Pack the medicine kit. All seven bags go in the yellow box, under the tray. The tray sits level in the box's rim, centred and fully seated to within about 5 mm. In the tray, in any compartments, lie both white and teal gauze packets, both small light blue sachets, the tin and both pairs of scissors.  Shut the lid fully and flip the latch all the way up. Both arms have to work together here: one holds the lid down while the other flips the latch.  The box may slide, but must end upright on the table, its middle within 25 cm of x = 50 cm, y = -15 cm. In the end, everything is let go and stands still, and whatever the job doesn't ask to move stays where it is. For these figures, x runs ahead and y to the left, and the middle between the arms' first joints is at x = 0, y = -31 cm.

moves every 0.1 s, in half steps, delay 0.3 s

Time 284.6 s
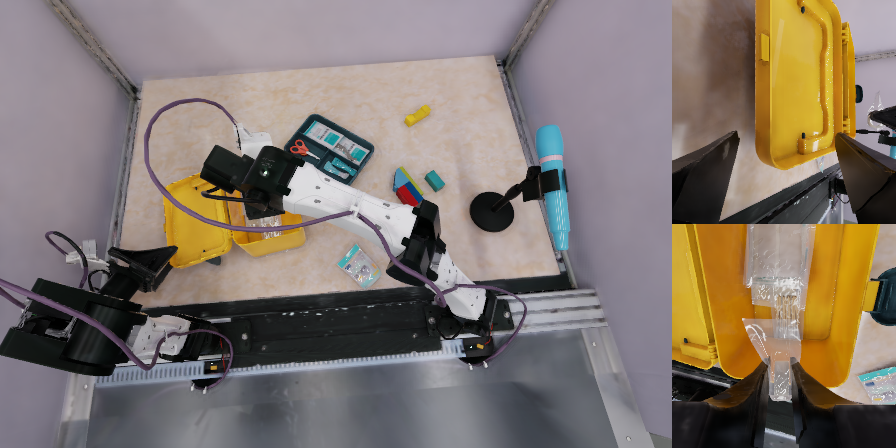C571 R453668319476588540596515524021 L397686299534530589544411512090

R500488500
R500494500
hold
hold
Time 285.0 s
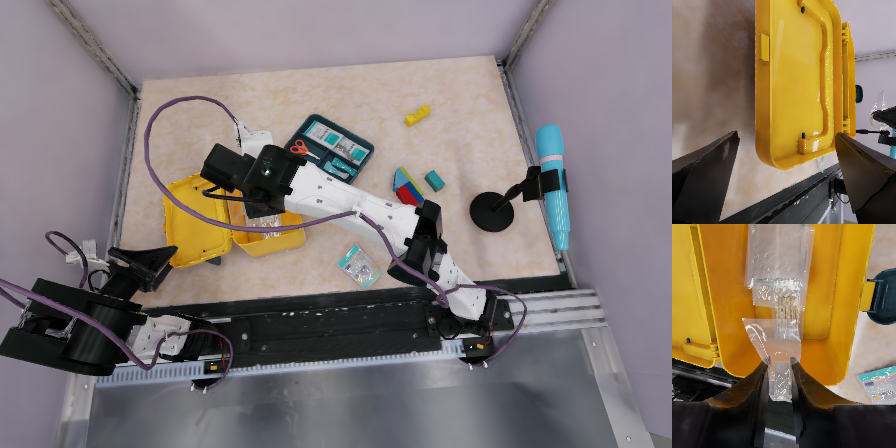C571 R454667319475588541596516524021 L397686299534530589544411512090

hold
R496532500494500494490
R494562498493498485490
R494572498491498483490
R492606495488498477490
R494632494486498473490
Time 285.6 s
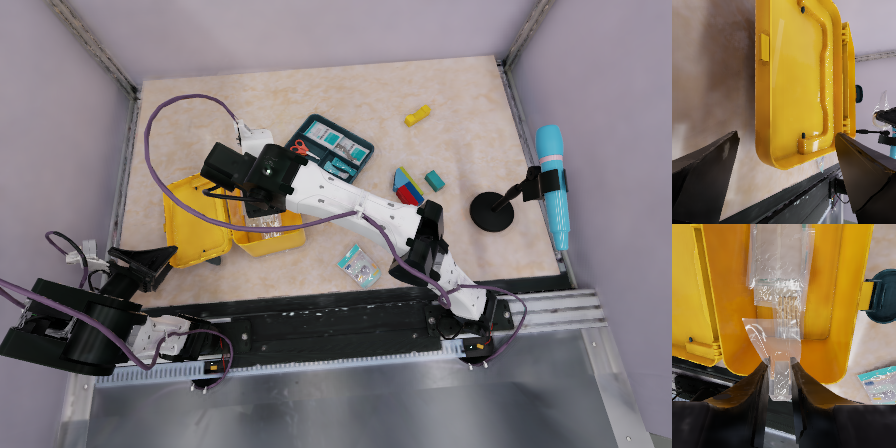C571 R454666319475587541596516524021 L397686299534530589544411512090

R495622492486498475490
R495624492486498475490
R495628490486498477490
R495614490488498479490
